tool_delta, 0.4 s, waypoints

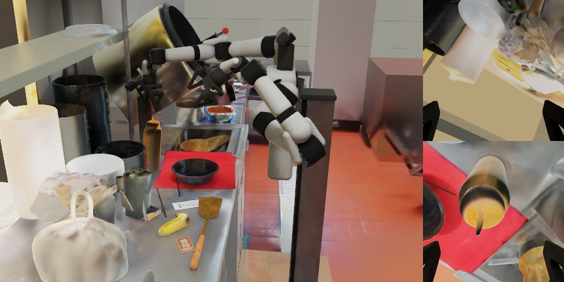R -266 550 1981, -1 100 0, -57 0 82, 89. L -58 387 1489, -77 62 14, 22 46 -86, 89. Camera 978, 0 34 94, 100 0 0

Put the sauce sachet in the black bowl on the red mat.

R500500500500500500501 L495442622509549479500
